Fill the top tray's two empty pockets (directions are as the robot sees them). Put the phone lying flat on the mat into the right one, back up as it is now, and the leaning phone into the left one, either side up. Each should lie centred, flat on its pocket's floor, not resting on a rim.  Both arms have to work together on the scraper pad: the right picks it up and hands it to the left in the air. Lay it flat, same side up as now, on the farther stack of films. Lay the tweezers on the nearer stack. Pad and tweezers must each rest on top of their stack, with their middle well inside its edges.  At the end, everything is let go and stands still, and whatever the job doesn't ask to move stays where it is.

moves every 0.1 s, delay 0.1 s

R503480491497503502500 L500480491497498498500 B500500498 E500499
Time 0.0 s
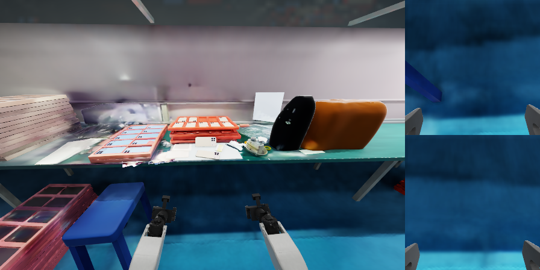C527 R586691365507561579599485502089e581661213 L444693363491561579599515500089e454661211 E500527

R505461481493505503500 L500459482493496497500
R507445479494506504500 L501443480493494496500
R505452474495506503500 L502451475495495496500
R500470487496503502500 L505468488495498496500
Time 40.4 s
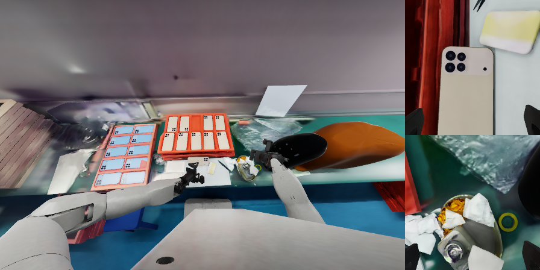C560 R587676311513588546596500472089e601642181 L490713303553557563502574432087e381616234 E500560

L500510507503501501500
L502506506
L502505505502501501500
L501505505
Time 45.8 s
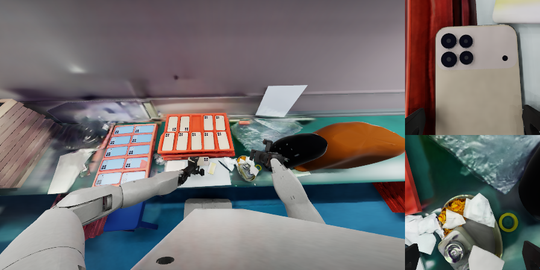C560 R587676311513588546596500472089e601642181 L491722317553555565496577437080e390622240 E500560

L500500501500500500507
L499499499
hold
hold
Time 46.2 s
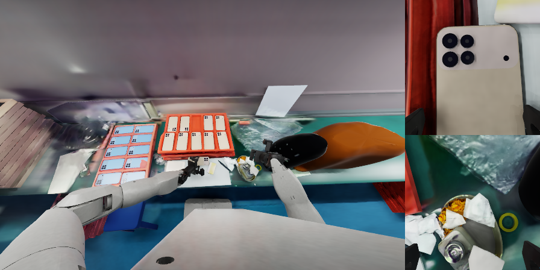C560 R587676311513588546596500472089e601642181 L491721317553554565497578437086e390622240 E500560

L499500497500500501495
L499501496500500501495
L499501496500500500504
L500501496500500500507
L500502497500500500506
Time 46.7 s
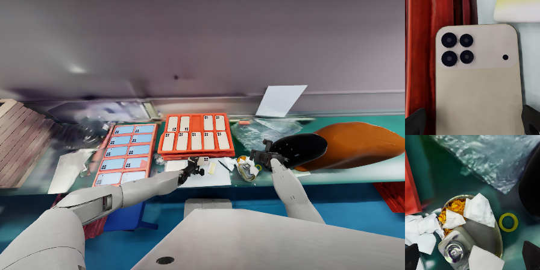C560 R587676311513588546596500472089e601642181 L491721317552555565497578437085e390622240 E500560

L500502499
L500501500
L501500501
hold
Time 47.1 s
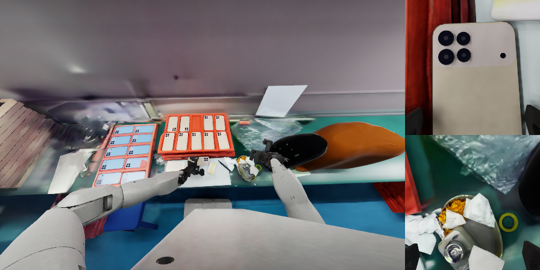C560 R587676311513588546596500472089e601642181 L490722317552555565497578437089e390622240 E500560

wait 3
L500500501
L500501503
L499501504500500500495
L500502504499500500495
L500502504500500501494
L499501504
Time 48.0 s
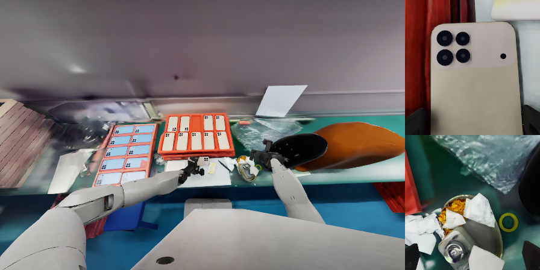C560 R587676311513588546596500472089e601642181 L491723318553555565497578437083e390623240 E500560

L499500504
L499500505
L499500505500500500493
L499500505500500500493
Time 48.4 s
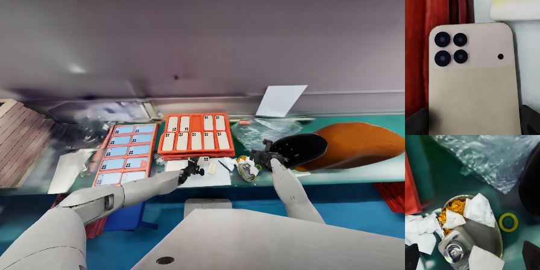C560 R587676311513588546596500472089e601642181 L491723318553555565497578437079e391623240 E500560

L499500505500499501495
L499499505500499501495
L499499505500499501495
L499499505500499501484
L499499505
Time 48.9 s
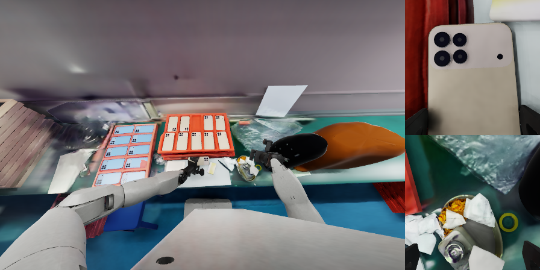C560 R587676311513588546596500472089e601642181 L491723318554555564497578437079e391623240 E500560

L499500505
L499499505
L499499505
L499497502
L499495498
L499479481499499500490
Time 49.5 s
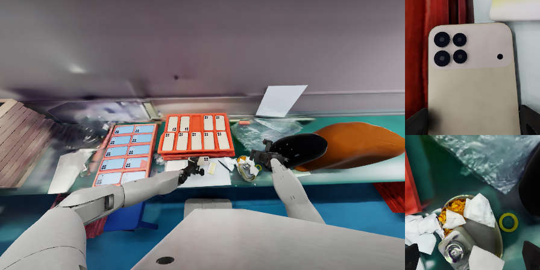C560 R587676311513588546596500472089e601642181 L491723318553555565497577437079e390622240 E500560

L498464465497498499490
L497458467491496495490
L493464477484494494490
L494465491484492493490
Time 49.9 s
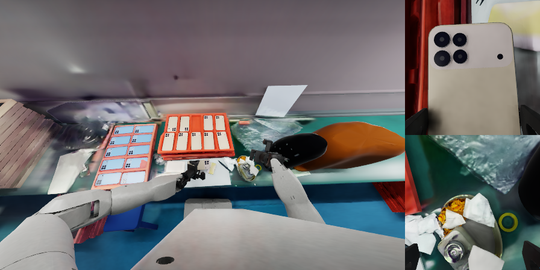C560 R587676311513588546596500472089e601642181 L490713304551564558503566425079e382616236 E500560

L495461501486491493490
L497466503486491492490
L498470504486491492490
L498471513487489492490e495494495
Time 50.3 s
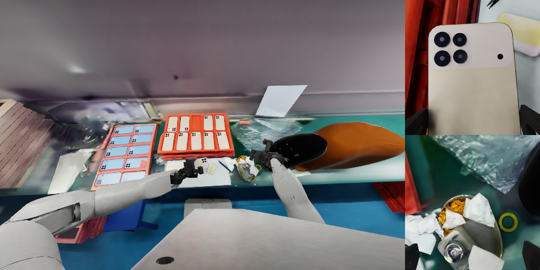C560 R587676311513588546596500472089e601642181 L487701306549571550520547414079e376611234 E500560

L500471517488488491490e498498496
L501473521489487491490
L502479517488487492490
L502478526490486492490
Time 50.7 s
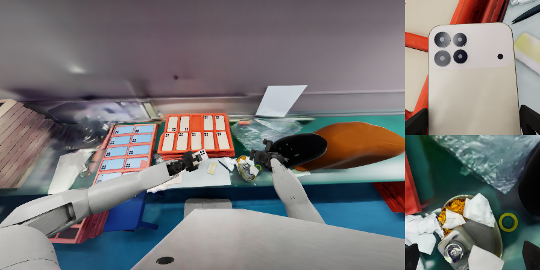C560 R587676311513588546596500472089e601642181 L486692314548575546541527413079e376610234 E500560

L504478532491485492490
L505485521495491495490
L504490521496492496490
L502491525494488495490
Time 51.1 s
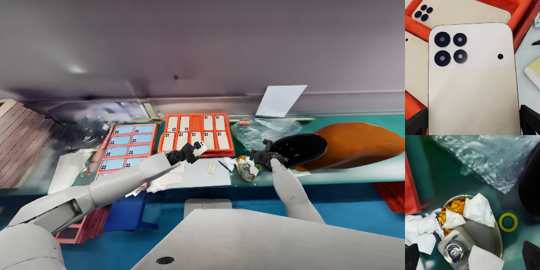C560 R587676311513588546596500472089e601642181 L487686324547575546556515419079e379613237 E500560

L502489526496490496490
L503491529498490497490
L503496531495489497490
L503496534496488497490
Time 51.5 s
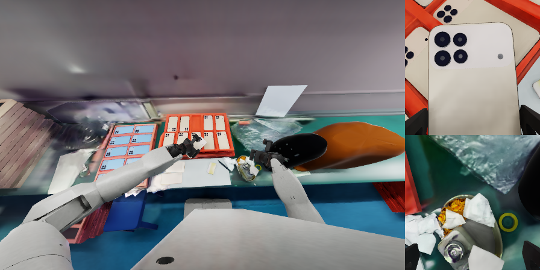C560 R587676311513588546596500472089e601642181 L486685334542577547568507427079e383616239 E500560

L503497536498489498490
L502500536498489500490
L503502538497488500490
L505498527499492499490
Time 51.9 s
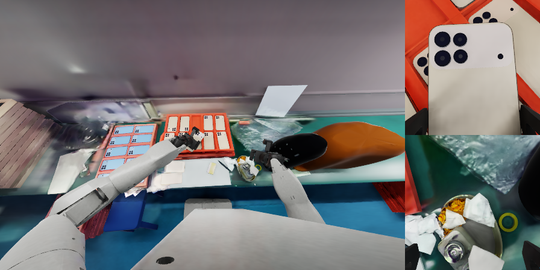C560 R587676311513588546596500472089e601642181 L484688349532581550582504442079e393623244 E500560

L505497527499492499490
L504500531498490499490e520504521
L497502541498487501490e523503526
L501495532500492500490
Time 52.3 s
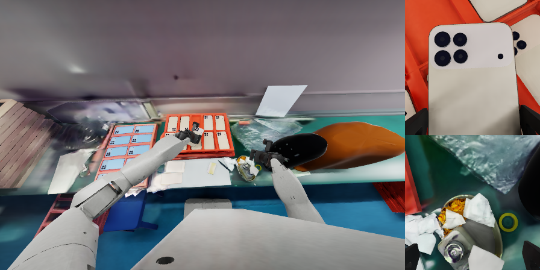C560 R587676311513588546596500472089e601642181 L484691360524583550589502455079e402627250 E500560

L504492531500493499490
L503498533498491499490
L500502539497488500490
L504498528499492499490e517495523
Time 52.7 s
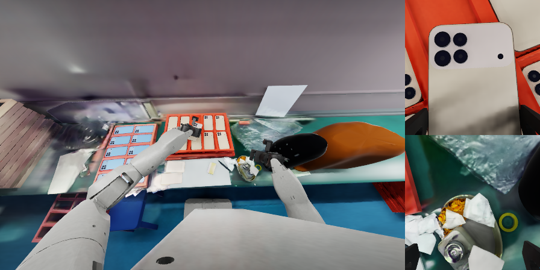C560 R587676311513588546596500472089e601642181 L483692370518584551593501465079e410628256 E500560

L506496528499492499490e516492525
L504496535499490500490
L492497544499487502490
L502495531499492499490
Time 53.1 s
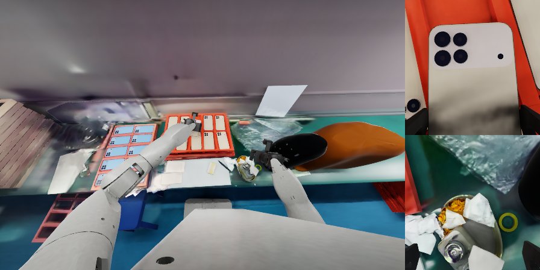C560 R587676311513588546596500472089e601642181 L481694384507586550598502481079e420628266 E500560

L509496523499495498490e517491521
L505498521499494500490e514489521
L499495524500494501490
L498492522501494500490
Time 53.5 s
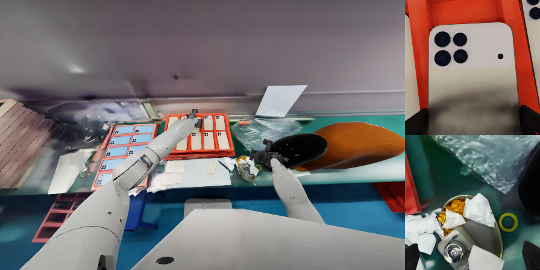C560 R587676311513588546596500472089e601642181 L484696390506588547599500487079e427626272 E500560

L502493517501496500490
L503495513500497500490
L504496510e504490512
L502494511501498499490e502489512
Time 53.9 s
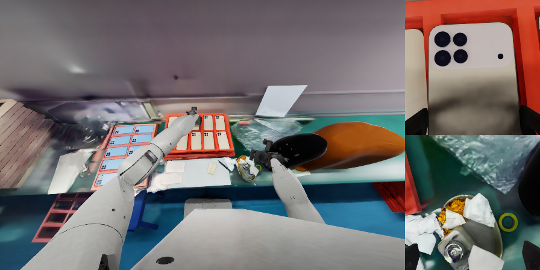C560 R587676311513588546596500472089e601642181 L484697395503589546600500494079e432624276 E500560

L499492514501497500490
L497492515501496500490
L499493510
L502494505
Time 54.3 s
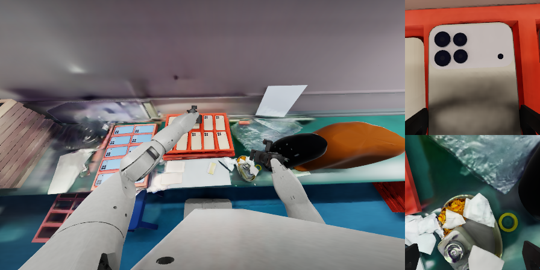C560 R587676311513588546596500472089e601642181 L482696398500589546600501497079e433622279 E500560

L504494502e497495504
L503494503e497495504
L500493504
L498495504
